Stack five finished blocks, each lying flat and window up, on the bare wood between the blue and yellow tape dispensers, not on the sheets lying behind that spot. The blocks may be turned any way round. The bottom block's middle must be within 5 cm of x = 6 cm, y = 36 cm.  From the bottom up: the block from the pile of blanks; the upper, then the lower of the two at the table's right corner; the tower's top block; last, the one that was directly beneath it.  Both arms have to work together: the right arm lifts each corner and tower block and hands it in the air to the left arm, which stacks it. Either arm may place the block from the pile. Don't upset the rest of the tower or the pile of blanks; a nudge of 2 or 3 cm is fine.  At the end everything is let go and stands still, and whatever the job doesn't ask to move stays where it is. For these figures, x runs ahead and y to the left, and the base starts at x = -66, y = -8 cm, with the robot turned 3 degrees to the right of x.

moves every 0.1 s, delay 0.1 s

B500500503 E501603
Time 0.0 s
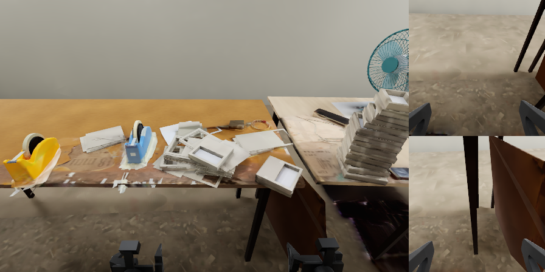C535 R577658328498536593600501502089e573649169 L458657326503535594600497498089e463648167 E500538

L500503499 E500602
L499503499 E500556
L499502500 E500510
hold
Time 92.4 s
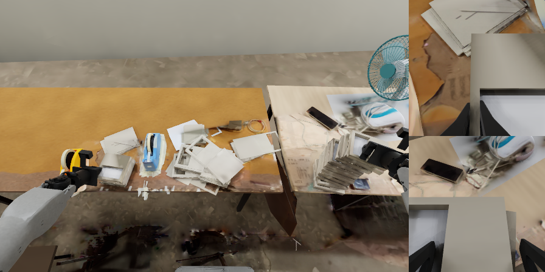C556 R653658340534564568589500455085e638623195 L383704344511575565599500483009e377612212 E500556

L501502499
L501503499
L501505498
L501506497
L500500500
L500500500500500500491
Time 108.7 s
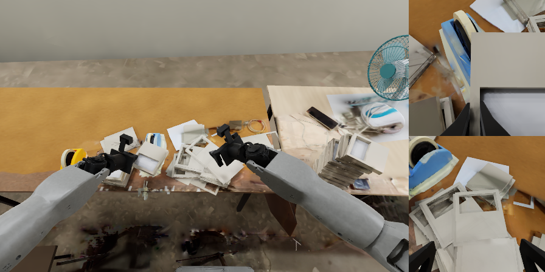C556 R512674354448564556573500568085e616632247 L424689351529575559591498458009e376609222 E500556

R507497494 L462501491500494501491
R506495496 L463501491500494501491
R505495494 L464503490499494501491
R506495494 L464502490499494501491
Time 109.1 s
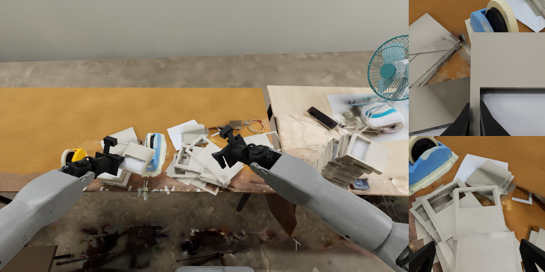C556 R514673352448565556573500569085e620630246 L408689348523575562595498467009e373605218 E500556

R507497494 L463501491500494501491e495492488
R507497494 L464500492500494501491e496493488
R505497496 L478503493499496501491
R504498496 L482504492499497500491
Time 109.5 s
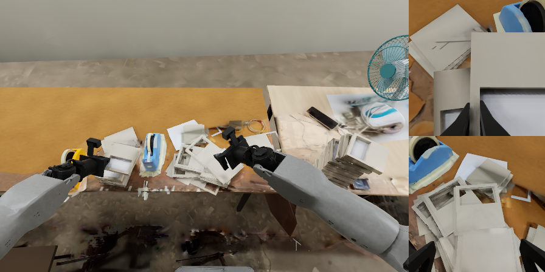C556 R516673350448565556573500568085e622630245 L395689347517575564597500475009e371602215 E500556

R504498497 L483501494500497500491
R504497496 L481500494500497500491
R503497497e507493502 L483499496
R503498498e507493502 L485498497500498501491
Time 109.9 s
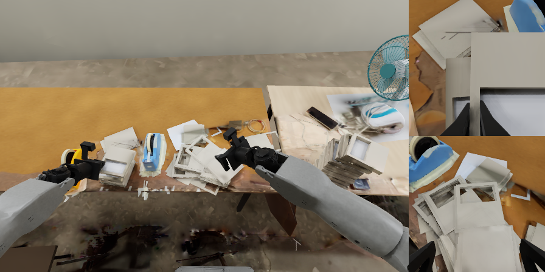C556 R517672349448565556573500568085e623629244 L389691344515575564598499479009e370601213 E500556

R503499498 L489498498
R502496499 L490499498500498500491
R502495499 L490499498
R502496499 L491499498
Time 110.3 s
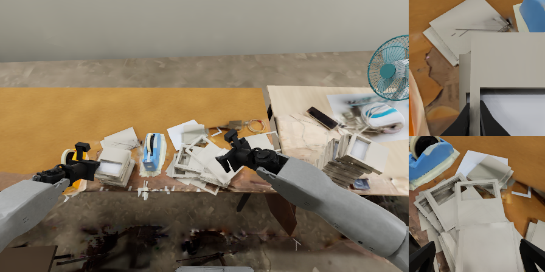C556 R517673348448565555573500568085e625628244 L387690344513575565598499481009e369600212 E500556

R503497499 L490498498500499501491
R503497499 L491498499
R502497500 L494498499
R501498500 L497498500
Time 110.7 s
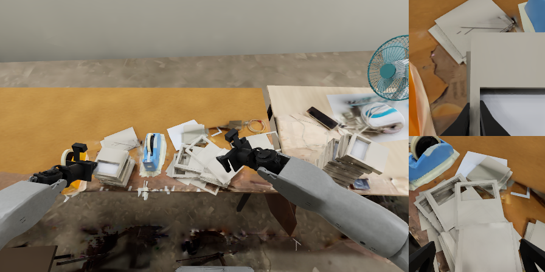C556 R518672348448565556573500569085e625628244 L384691343512575565598499482009e369599212 E500556

R501498500 L498498500
L498498500
L498498500
R500498500 L498498500
L499498500
L499498500
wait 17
L500502500
L500504500
L501504500
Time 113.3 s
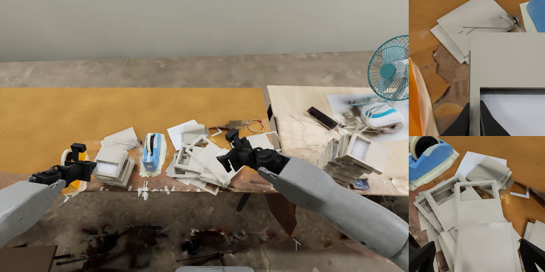C556 R518672348448565556573500568085e626628244 L383691343512575565598500482009e369599212 E500556

L503506499
L503506500
L503504501
L502503502
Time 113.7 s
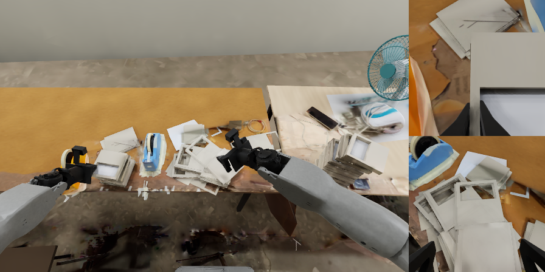C556 R518672348448565556573500568085e626628244 L382694342512576564598500482009e369600212 E500556

L501504502500499500491
L502503502
L503504501
L502505500
